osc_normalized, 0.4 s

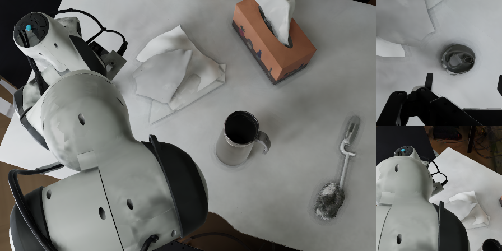R 456 378 196, 16 -6 -98, -93 32 -17, 80. Camera 155 11 1208, 26 10 -96, 36 -93 0

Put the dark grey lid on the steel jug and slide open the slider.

[0.017, 0.187, -0.628, -0.010, -0.016, 0.100, -0.88]
